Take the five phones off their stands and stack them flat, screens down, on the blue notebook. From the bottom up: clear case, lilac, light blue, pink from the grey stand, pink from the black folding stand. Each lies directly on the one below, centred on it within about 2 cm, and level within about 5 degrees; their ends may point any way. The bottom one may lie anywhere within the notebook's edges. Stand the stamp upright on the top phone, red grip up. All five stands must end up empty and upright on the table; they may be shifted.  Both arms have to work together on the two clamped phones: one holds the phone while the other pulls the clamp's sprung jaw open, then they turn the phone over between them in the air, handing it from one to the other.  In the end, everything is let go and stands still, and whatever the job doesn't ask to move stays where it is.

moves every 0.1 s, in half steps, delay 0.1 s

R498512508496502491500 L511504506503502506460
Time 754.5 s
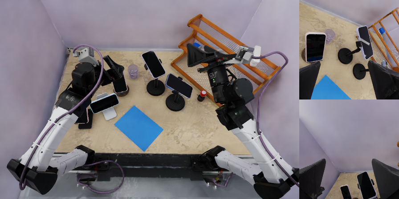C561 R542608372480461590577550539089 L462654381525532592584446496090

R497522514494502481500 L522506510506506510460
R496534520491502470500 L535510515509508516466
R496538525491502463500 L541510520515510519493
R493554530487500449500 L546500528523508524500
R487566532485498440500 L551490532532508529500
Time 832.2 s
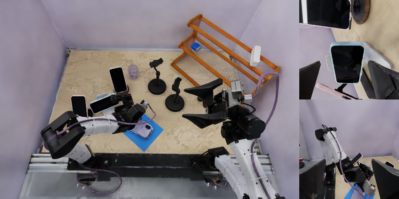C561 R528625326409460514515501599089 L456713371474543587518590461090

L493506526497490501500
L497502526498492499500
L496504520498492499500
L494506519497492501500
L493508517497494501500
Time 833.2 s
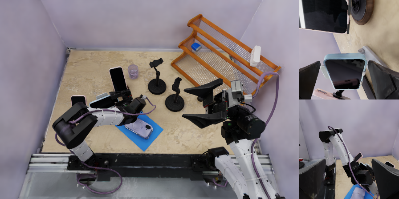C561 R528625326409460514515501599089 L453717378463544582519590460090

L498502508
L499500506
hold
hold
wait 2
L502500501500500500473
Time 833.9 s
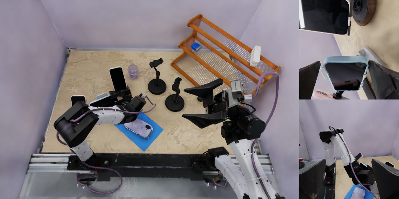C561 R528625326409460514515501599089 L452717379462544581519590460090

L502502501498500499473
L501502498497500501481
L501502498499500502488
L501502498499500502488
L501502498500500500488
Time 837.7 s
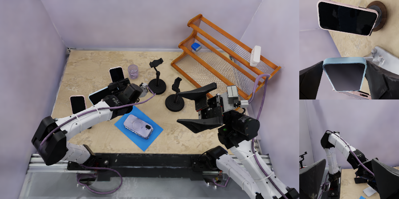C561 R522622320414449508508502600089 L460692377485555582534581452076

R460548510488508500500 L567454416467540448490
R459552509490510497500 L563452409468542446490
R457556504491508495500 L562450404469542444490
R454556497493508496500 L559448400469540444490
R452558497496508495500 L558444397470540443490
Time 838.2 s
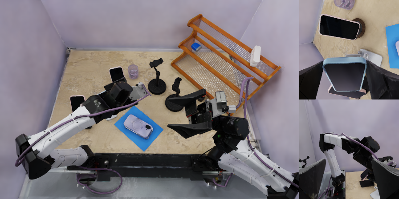C561 R515627318416446510507508599089 L466678365516562577545565438076

R447558494495506497500 L559442396471540441490
R442558493496506498500 L557440395471542441490
R440556488497504501500 L558438393473542440490
R443548480498502504500 L558434393473544440490
R451540473500502509500 L563432393474544438490
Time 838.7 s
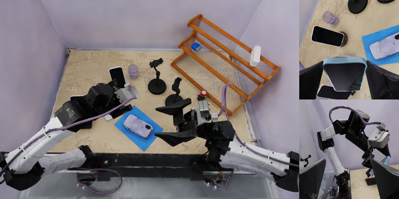C561 R505636314415448512505513599089 L469665351545558568551545427076

R458532468500500512500 L565428394474546438490
R466536463499498511500 L568426396474548438490
R470538459499498511500 L573422396475550441490
R480530462500496509500 L577422396474554443490
R489524469501496507500 L582418395474556443490
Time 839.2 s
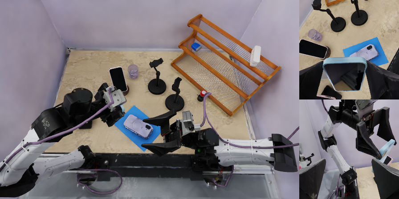C561 R494645306415449512503518598089 L473653337570546555549525417076

R501510482503498506500 L585418394472558444490
R507504488504498505500 L587412395473560442490
R508500489506496506500 L584406391473564444490
R507506488505496503500 L581404389475566445490
R505506487506494501500 L569406390477564451490
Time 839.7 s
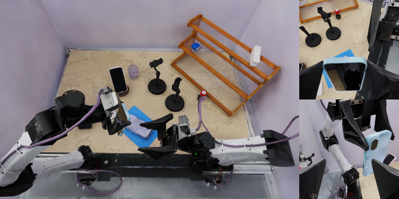C561 R492647305416448513503520598089 L482646324588534533534503406076

R505510487506494501500 L558410393479562455490
R503510486506494501500 L543418405483554461490
R503508486504494500500 L533424413484550466490
R502504488504496500500 L524434427488544471490
R500500488504496500500 L519440435493538476490
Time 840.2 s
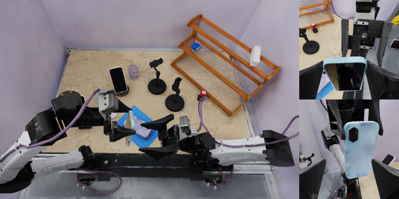C561 R493648305416447513503519598089 L489638314597522513516489402076

R500502491 L516448445495534479490
R500502496 L514454453497530480490
L515456456496528482490
L515460460498526483490
L514462462498526483490
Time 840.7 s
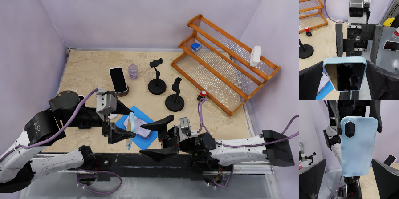C561 R493648304416447510501517599089 L489636311598519508510487401076

L513464464499524486490
L511470467500522488490
L507480474500516491490
L502488480500512496490
L500498488498508499490
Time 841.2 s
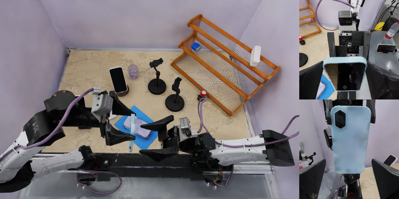C561 R493648303416447510501517599089 L490630307599511499501487401076

L500508496
L500506500
L498506504
L499506506
L499506506
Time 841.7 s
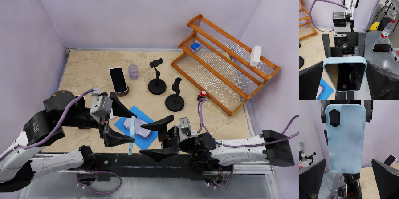C561 R493648303416447510501517599089 L490630305599510495497486401076

L499506506
L500506504
L498506504
L499506502
L499506502
L500506500
L500506500
L500506500
L499504502
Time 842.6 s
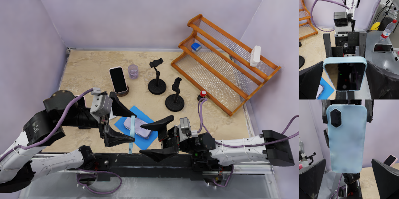C561 R493648303416447510501517599089 L490630305599511496497486401076

hold
hold
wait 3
R495494497498502499500
R488488493496504500500
R481480494
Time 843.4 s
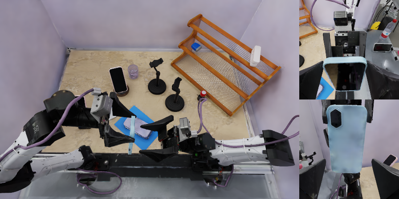C561 R493649303415448510501517599089 L490630305599511496498485401076

R472470501499502502500
R469458511500504504500
R468456512502504505500
R475458509501502507500
R480462507501502507500
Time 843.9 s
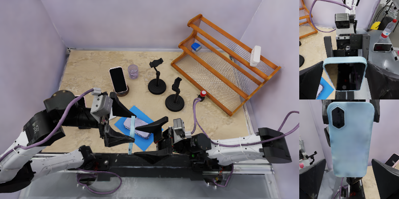C561 R488648302414450510501518598089 L490630305599511496498485401076

R487458507500502509500
R491460509500504509500
R496462507500504509500
R496466507501504507500
R498468508501502507500
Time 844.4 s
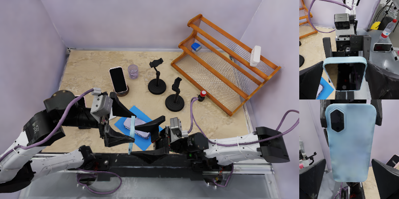C561 R486647302414450510501519598089 L490630305599511496498485401076

R498468508501504507500
R499468506501502507500
R499472506501502507500
R499486506
R497496505
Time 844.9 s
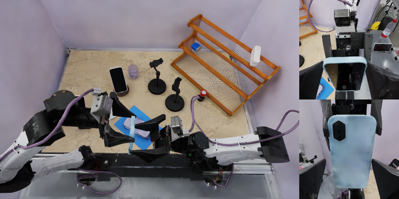C561 R486643302416447510500518598089 L490630305599511496498485401076

R500500504
R502496501
R503494499
R503494499
R503494499
R503494499
R503496499
R503496499
R503496499
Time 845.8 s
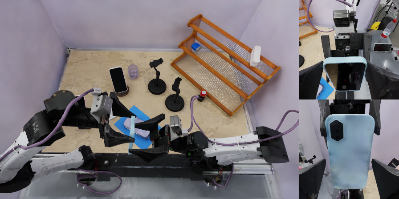C561 R485643303415448511501518598089 L490630305599511496498485401076

hold
hold
hold
hold
R500500500500500500473
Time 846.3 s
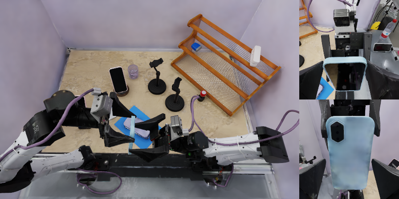C561 R485643303416447511501518598089 L490630305599511496498485401076

R500500500500500500473
R500500500500500500480
R501500498500500500488
R499500497500500500488
R501500498500500500488
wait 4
L502500501502498501515
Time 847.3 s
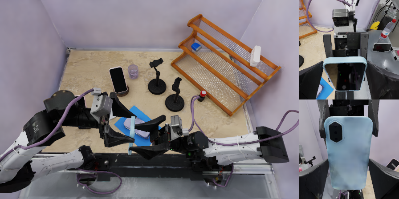C561 R485643303416447512502519598075 L490630305599511495497485401076

L502500501503498499515
L502500501503498499514
hold
R503494499 L500506496
R503494499 L500508496
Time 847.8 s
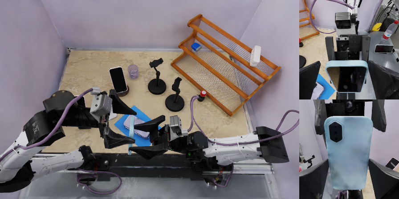C561 R485644303415448512502518598075 L490629306599510498499487401090

R503494499 L499508497
R503494499 L485506503
R503494499 L471504507
R510512503499500497490 L455500521498496504500
R515528506500502491490 L445500525495492504500
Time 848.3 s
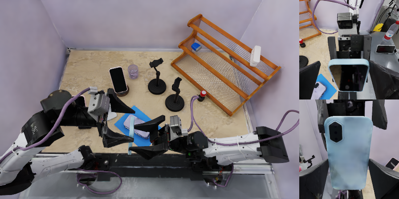C561 R485644304415448513503519598075 L489629308600509499500488401090

R496542511502502480490 L459502542493484505500
R474552511502502471490 L478502557493476505500
R441582525501504453490 L497514576486470508500
R418610537501506435490 L505522599482464508500
R418606551499510431490 L505532624479452509500
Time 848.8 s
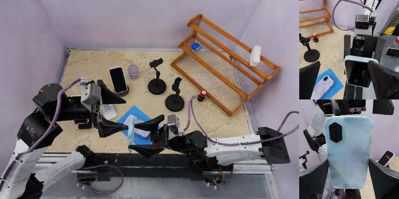C561 R483649307411458517510519598075 L483630319598511514516486402090

R422608551499508431490 L506538640479444509500
R440596547496508436490 L503546636479444509500
R453582549497508443490 L497554635479442509500
R462576550496506445490 L490562631479442509500
R470574552495508447490 L486568631481440510500
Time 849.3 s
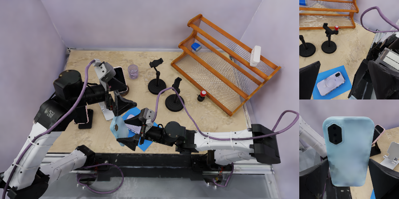C561 R471665317404493525524515596075 L485638342589522540545478413090

R478578554492506443490 L478568625482440508500
R485584549490506442490 L472566622485440508500
R495588547489506441490 L466566616487440507500
R503594545488506443490 L464566612487442507500
R513598539486506442490 L460562603490442506500
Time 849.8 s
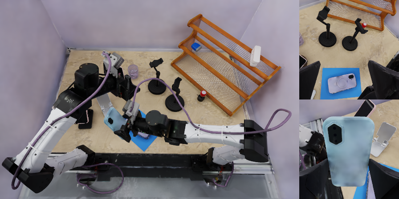C561 R467678328408524532535510593075 L483653363569535563572475435090

R522600539484506441490 L458556598493444505500
R531596535481504442490 L453554591494444506500
R536592534481504442490 L451552585495444504500
R547588530481504442490 L446554582495444504500
R552584526479504443490 L444556579497444505500
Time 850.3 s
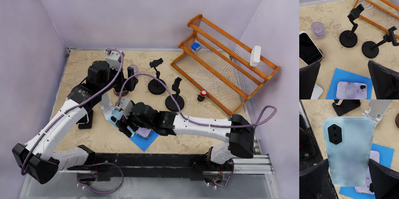C561 R470694336424555534543505590075 L477664378545543578589479460090

R561578522477506442490 L440558577499442506500
R568572521475506441490 L437560573499440506500
R570562522474506443490 L433566568500440509500
R572556523475508445490 L431570565500438509500
R562556520477506455490 L433572561499444511500
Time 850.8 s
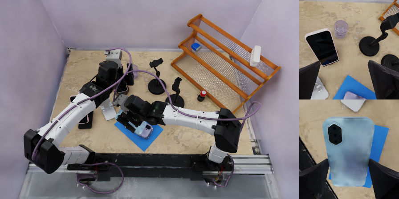C561 R477705343446578530549500587075 L469676390517547586598485489090

R553560515481506464490 L438570560497450510500
R542568507485502474490 L446560557495460509500
R531570501487500482490 L454554555496466507500
R525562496490500485490 L464536544497474505500
R527558492489500487490 L473516538500480500500
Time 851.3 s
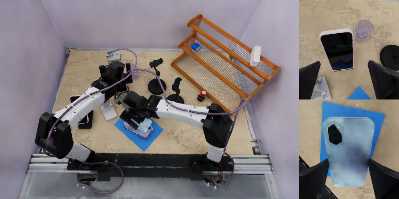C561 R483714347459587527553498585075 L461692399493553585599495511090

R526550489489500487490 L480494528504486497500
R524540490490500490490 L485478524507488495500
R521532491491500491490 L489474519509490496500
R521530491491500491490 L491476516507490495500
R522530489491500491490 L491478516507492495500
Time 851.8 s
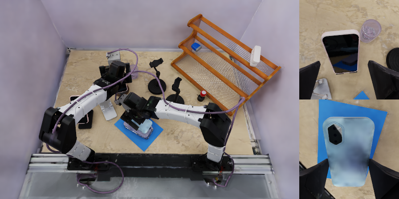C561 R483717347461588527553498585075 L459695401489554583599497515090

R522530489491500491490 L491480516506492497500
R521528491491500491490 L492482514505492496500
R515520492492500493490 L493490510504494497500
R510510494496498495490 L496498503
R508502493 L496506498
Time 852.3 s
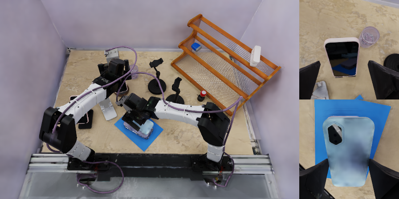C561 R485720347463590524553499585075 L458691403487551585598494518090

R506500494 L499506497
R505498496 L499506497
R505498496 L499506497
R502498496 L499506497
R499496497 L499506497
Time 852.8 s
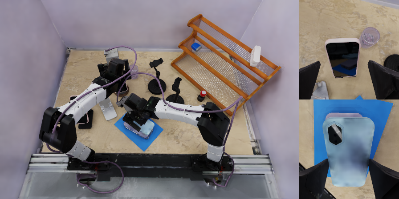C561 R486721346464591523552499585075 L458691404487551585598494519090

R498496499 L499506497
R498496499 L499506497
R497496501 L499506497
R497496501 L499506497
R499496502 L499506497
R499496502 L501506498
R499496502 L501506498
R497496501 L501506498
R497496501 L501504498
R499496502
R499496502
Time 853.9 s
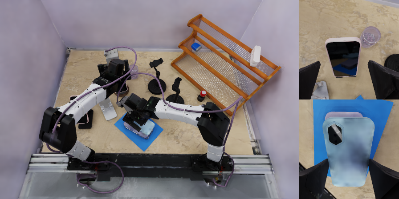C561 R487721346465591523552499585075 L458692403487552585598494519090

R499496502
R495498502496500495490 L493516517495498502500
R493502501494500490490 L487528532492494502500
R490502501494500490490 L489528533493494501500
R485506503492500486490 L493512537497494501500
R487512502490500481490 L501488539504496497500
R493520501491500484490 L503478540506496497500
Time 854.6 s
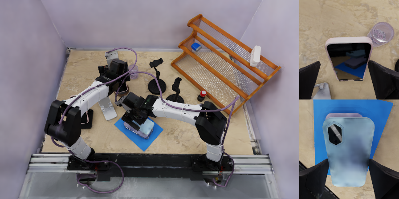C561 R486720346468592521552499585075 L455701406482557580597499523090

R496526498493500487490 L500484538
R504530493496500491490 L500484530504498497500
R503532495497500494490 L504476525505498498500
R502536496497500494490 L505472523506500497500
R500538496497500494490 L506472519506500497500
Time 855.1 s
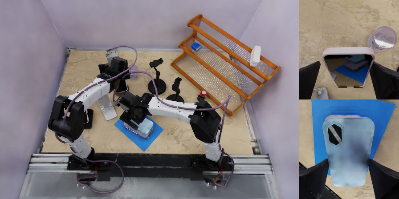C561 R485722347472594519552499585075 L454703410480558579597500525090

R500542496497500494490 L506474515506500497500
R500544496497500494490 L506474515506500497500
R500540496 L508472515506500497500
R500538496 L508474515506500497500
R499532497 L507476513
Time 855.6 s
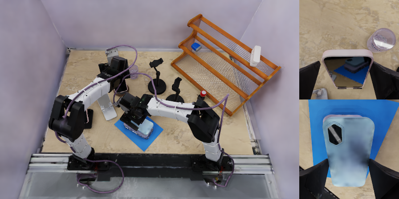C561 R485725347473595518552498585075 L454702411480557580597499525090

R499528497 L503484506
R499526497 L502494501
R500526496
R500526496
R502524496
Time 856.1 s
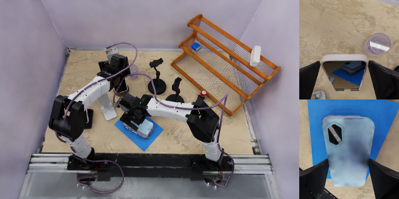C561 R485726347473595518552498585075 L455699412481555581597498525090

R502516496
R500506496
R500506496
R499506497
R501506498
R501506498
R501506498
R501506498
R501504498
R501504498
R501504498
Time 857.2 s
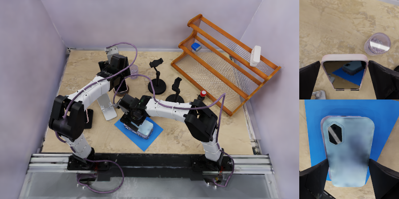C561 R485728347474595518552498585075 L455699412481556581597498525090

R501504498
R501504498
R501504498
R501504498
R501504498500500500515 L500500500500500500473
R501504498500500500515 L500500500500500500473
R501502498500500500513 L500500500500500500480
R500500500
hold
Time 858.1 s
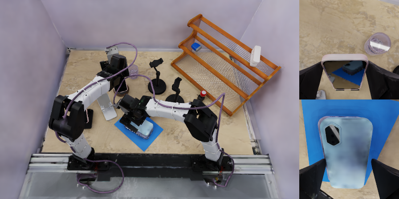C561 R485728347475595519552497585087 L455699412481556581597498525076

hold
L500500500500500500514
R499474497503500506500 L498476512500500500488
R499450497506500510500 L497452526500500500487
R498424492509500521500 L497422530501504498483
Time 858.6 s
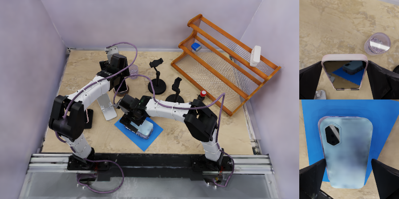C561 R485728347474595519552497585087 L455698413481556581597498524078

R495398488513500530500 L497404530502508496488
R485370485516500545500 L510396494499526493488
R469346490519502561500 L528394461495542488488
R465350490520502568500 L541400424497554485490
R469362485518502567500 L547386401505560482490
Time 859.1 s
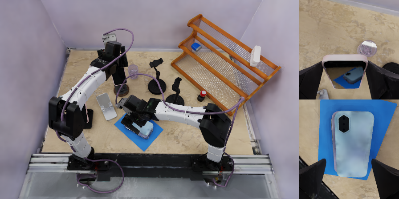C561 R485717343460588524550500586088 L457684415492559580599494515076

R477376480515500565500 L545378388516560479490
R481380481515500565500 L543388380519560478490
R485378481516498566500 L542424373517562482490
R487374482517498569500 L545452372512562486490
R487370482519498570500 L547468373512562486490
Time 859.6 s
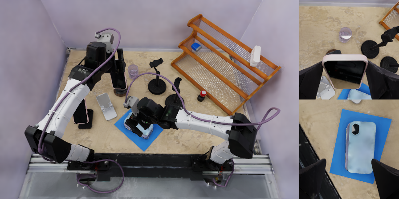C561 R485704338435570529548508587088 L463663394525551582597482482076

R487370482520498572500 L549466372512562486490
R489368483522498573500 L552460371516562484490
R490368481523498574500 L556456371518562485490
R490362481523498574500 L562458370519562483490
R492358477522498576500 L566462370518564485490
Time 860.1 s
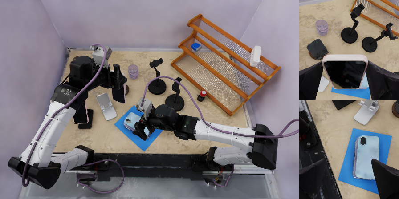C561 R486692332416542533542514590088 L469655371554543572584476451076

R496354475522498576500 L564466373516564484490
R499352472522496576500 L563466375516562484490
R500350466521494575500 L562464379514562483490
R502350462518494576500 L562462379514562483490
R507350454514490574500 L556458380512562482490
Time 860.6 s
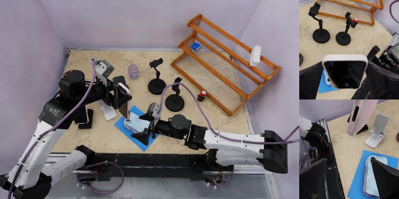C561 R484678325405508530531517593088 L479646347580530552560474424076

R514352449511490572500 L553458381512562482490
R524352447509488571500 L544456381511562481490
R532354445507488570500 L537452381511562479490
R540368451506490565500 L526450389511556479490
R544380458504492559500 L519450394513552480490
